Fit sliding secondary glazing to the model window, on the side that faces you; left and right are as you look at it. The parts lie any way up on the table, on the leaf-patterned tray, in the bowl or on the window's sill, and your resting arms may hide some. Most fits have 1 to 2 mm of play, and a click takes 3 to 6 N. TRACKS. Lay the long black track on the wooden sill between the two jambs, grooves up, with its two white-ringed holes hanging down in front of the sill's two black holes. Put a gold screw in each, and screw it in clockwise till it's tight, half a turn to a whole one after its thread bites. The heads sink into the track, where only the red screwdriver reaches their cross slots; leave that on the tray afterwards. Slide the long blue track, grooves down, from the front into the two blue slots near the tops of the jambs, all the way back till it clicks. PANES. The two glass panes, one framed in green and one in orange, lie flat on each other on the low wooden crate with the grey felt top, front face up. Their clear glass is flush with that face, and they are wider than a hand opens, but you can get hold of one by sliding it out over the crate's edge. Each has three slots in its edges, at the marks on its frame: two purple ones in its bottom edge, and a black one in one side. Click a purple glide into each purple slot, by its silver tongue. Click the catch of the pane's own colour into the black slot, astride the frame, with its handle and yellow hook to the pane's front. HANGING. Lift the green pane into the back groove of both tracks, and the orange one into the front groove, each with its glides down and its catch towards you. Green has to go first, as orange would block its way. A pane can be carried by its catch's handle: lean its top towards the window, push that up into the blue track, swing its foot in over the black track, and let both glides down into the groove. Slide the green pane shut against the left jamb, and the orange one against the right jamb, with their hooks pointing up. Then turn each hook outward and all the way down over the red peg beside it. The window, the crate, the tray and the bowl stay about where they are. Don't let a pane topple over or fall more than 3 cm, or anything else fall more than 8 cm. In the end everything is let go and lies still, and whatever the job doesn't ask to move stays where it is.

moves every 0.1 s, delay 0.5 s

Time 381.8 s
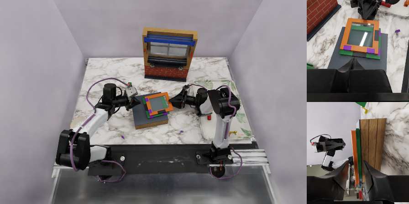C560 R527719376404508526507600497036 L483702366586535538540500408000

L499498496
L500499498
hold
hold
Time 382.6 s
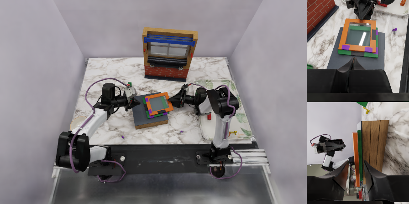C560 R525718377404507525507600498036 L483701364587535535537500407000

R500502499499500499491
R500502500499500499491
R500502500499500499491
R501502500
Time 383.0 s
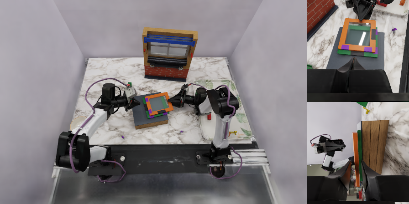C560 R525718377404507525506600498017 L483702364587535535537500407000

R501502500
R501502499
R500502499
R500502499
R501502499
R501502499
R501502499
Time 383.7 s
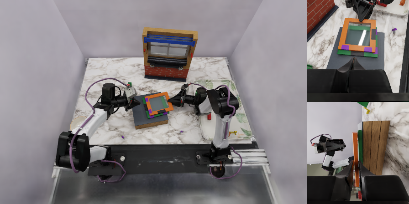C560 R525718377403506525506600499010 L483701364587535535537500407000

R500502499
R500502499
R500502499
R501502499
R500493499 L493505488496495504540
R500484499 L485509476492490509540
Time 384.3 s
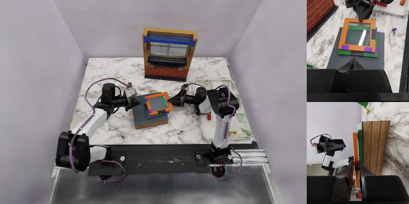C560 R525718377403507525506600499010 L483701364587535535537500407000

R500485499 L485509475492491509540
R501478499 L482515466488489512522
R502471499 L478527461483487514518
R501472499502500502491 L482531465483489513510
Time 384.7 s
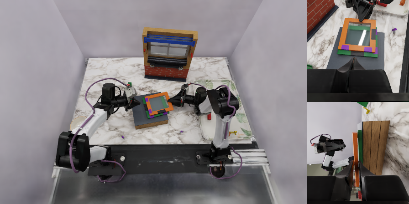C560 R525718377403507525507600499010 L483701364587535535537500407004

R504460500504500503491 L479531461482487514500
R507452500504500503491 L476534458480486515500
R507455500505500503491 L480532463481488513500
R509446502506499504491 L477531460481487514500
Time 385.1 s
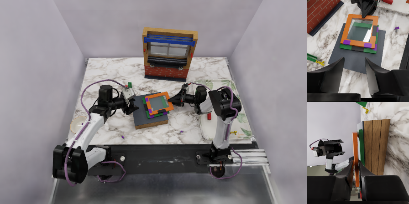C560 R525716377404510525509599495010 L478699360581541543546503411055

R510444502506498504491 L475532459481485515500
R508452502505498504491 L478529463483487513500
R509444502507497504491 L476528461483486514500
R510440500507496504491 L473530460481485516500
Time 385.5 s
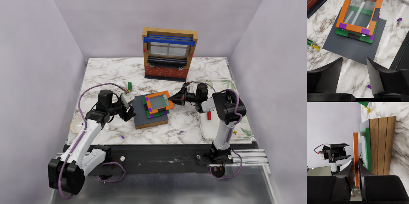C560 R526710377404512526510599492010 L474701352570554547555500417060

R508446500506496504491 L476529465482487514500
R505456499507496504491 L475526463483487514500
R502469497507496504491 L475522466485486514500
R500478496506495503491 L476520466486486514500
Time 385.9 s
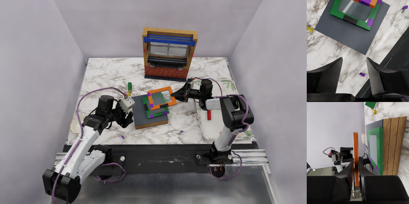C560 R529701378405512529510599491010 L469704343559565547564498423060

R500478497507496504491 L482516473489490511500
R500477498508496504491 L481514478491490510500
R500475498508496504491 L483512481492491509500
R500476499509497504491 L484511482493492508500
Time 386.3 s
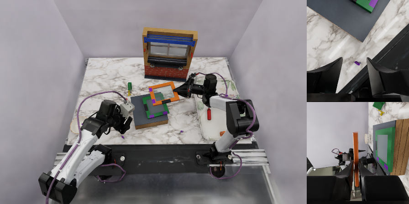C560 R531692379405512529510599492010 L464709334546577544572496431060

R500478500509498503491 L487510483493493508500
R500483501508499503491 L487509484494493507500
R500489501506500502491 L488508485494494507500
R500495502504500501491 L488507486495494506500
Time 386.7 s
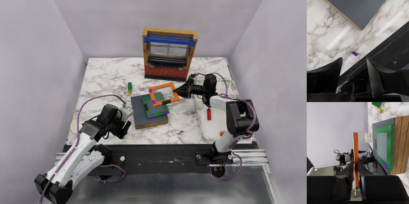C560 R531692378405513527510599490010 L460712328536584541578498437060

R500499502 L488507487495495506500
R500501502 L490506489496496505500
R500502502 L492505492497497505500
R500503502 L494505493498498504500
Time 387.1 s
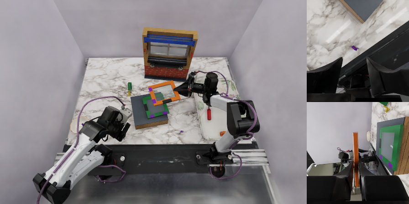C560 R531687378404508525507600495010 L457713324530587539581498442060

R500503501 L495504495498498503500
R500503501 L495504496499499503500
R500503501 L495504496499499503500
R500503501 L496503496
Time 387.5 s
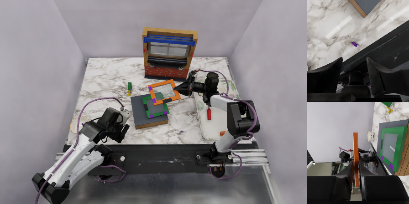C560 R531686378403507525506600499010 L455714322526589537583499445060

R500502501 L497503496
R500502501 L498503498
R500502501 L498503499
R500502501 L499502499
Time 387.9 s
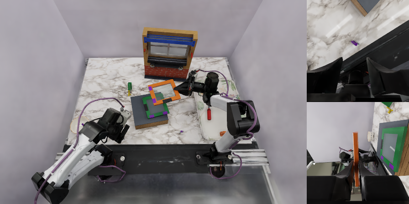C560 R531686378403507525506600499010 L455714321524590537584500445060

R500502501 L500502499
R500502501 L500502499
L500502499
L500502499
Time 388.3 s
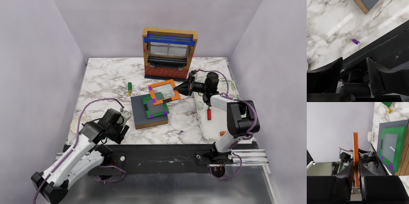C560 R531686378403507525506600499010 L454715321523590537584501446060

L500502499
hold
hold
hold
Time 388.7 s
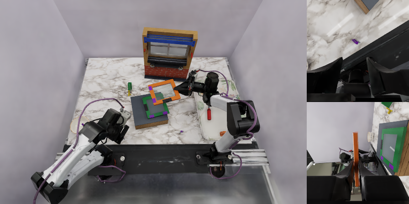C560 R531686378404507525507600498010 L454715321522590537584501446060

hold
L501503501500492500462
L501505502501483500462
L502507503501476500473
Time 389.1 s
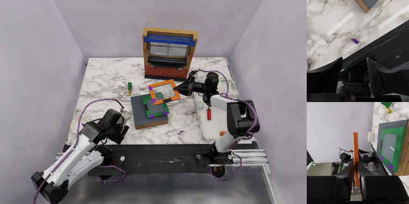C560 R531686378404507526507600498010 L454715320522591536584501446060

L502507505503471499500
L502507508503468499500
L501507509504467499500
L501507510504466499500
L501507510505466499500
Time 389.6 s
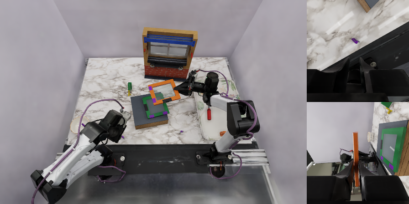C560 R531686378404507526507600498010 L454716319520591536587501451023

L502506509505466499500
L502506509505466499500
L501506509505466499500
L500506509506466499500
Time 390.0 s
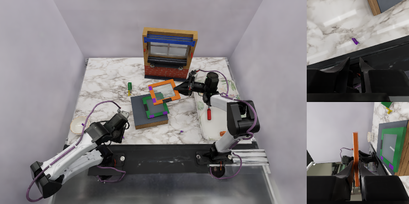C560 R531686378404507526507600498010 L455719319509591540596502474023

L499505508506467499500
L499505507505467500500
L497506506505467501500
L496505505504467502500
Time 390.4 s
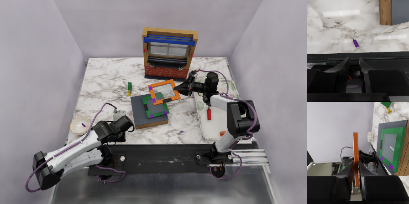C560 R531686378404507525507600498010 L456722320497591542600502502023

L497504505505468502500
L497502505505468502500
L498498506505477501500
L498493507505485500500
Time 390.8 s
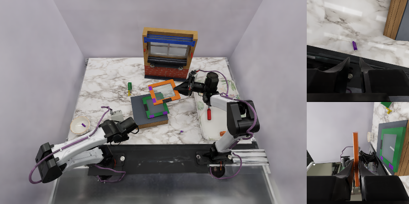C560 R531686378404507525507600498010 L457724321486590541595501531023

L498491507505492500500
L498491506504496501500
L498491505503498502500
L497491505503499502500
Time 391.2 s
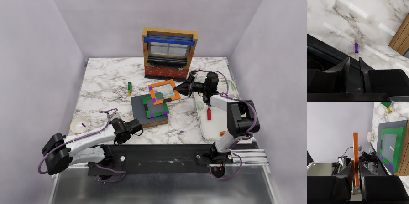C560 R531686378404507525507600498010 L457729321472589535582504557023

L497492504502499502500
L497496502
L497498500
hold
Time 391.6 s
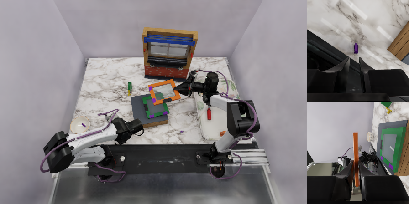C560 R531686378404507525507600498010 L457729321471589534577501564023

hold
hold
hold
hold
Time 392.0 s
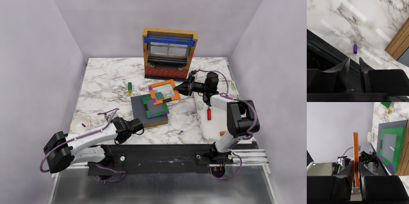C560 R531686378404507525507600498010 L457727322469588536576501564023

L500507503
L498513506
L497517507
L495520506
L495520503499501502500
L496516503
L496515503
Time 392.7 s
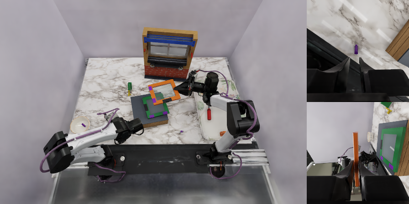C560 R531686378404507525507600498010 L457727323469588536576501565023

L495515503
L494516502
L494516501499503501500
L495513500499503501500
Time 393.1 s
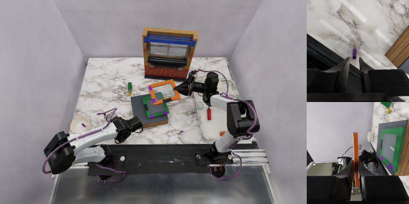C560 R531686378404507525507600498010 L456730325468588536575500567023

L496510500
L497508499
L496507499
L496507498
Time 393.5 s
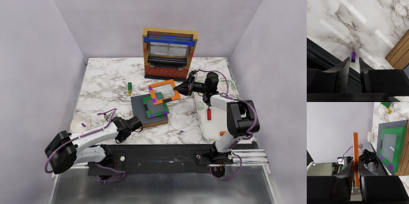C560 R531686378404507525507600498010 L455732326468588536574500567023

L495507498
L496506498
L498504499
hold
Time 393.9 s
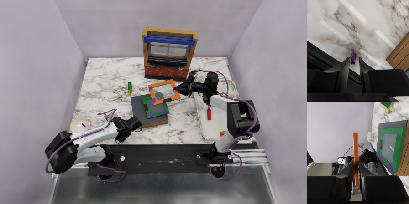C560 R531686378404507525507600498010 L455733326469588536575499566023

hold
hold
L500500499500499500478
L499500499500499500478
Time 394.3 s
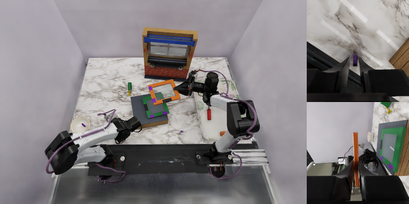C560 R531686378404507525507600498010 L454735326468588535576501565023

L500500499500499500487
L500500499500499500492
L500500499500499500492
L500500500500500500492
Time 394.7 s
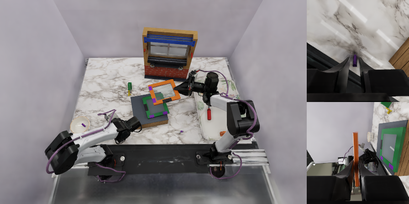C560 R531686378404507525507600498010 L454735326469588536576501565018

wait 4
R502496498499507501491 L500485500
R504492497497514501491 L500470501
R504492496497515501491 L501467501
R505487494498517502491 L508462511504500495492
R506484496499518503491 L509464517505501492492
R506488497497518503491 L509466520506501491492
R507487497497520503491 L514465526508503488492
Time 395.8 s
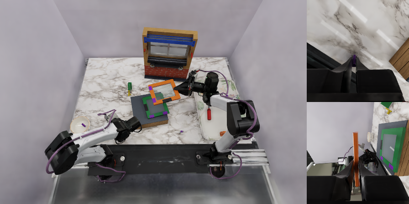C560 R531686379404507527507600497010 L454734326468588536576501565009

R507486497497521503491 L519467529509505485492
R506488496497519503491 L520472527508506486492
R507490497495520503491 L526470532510507483492
R508493498494522503491 L530467536512508481492
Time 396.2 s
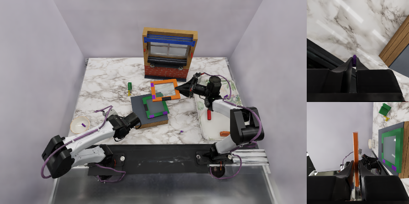C560 R533684378409508542506600494010 L456725329473588539575493566009

R508497498493520503491 L530468535512508481492
R509496498494521503491 L532464538514508480492
R511495500494522503491 L534461539515508479492
R510498500494521503491 L532462537515508480492
